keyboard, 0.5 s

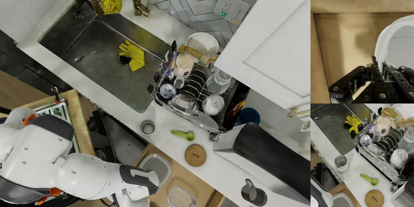R -48 1090 -177, 10 97 20, 58 -22 79, 10. Camera 1171, 0 97 23, 100 0 0

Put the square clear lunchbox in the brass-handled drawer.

> a1 f1 x10
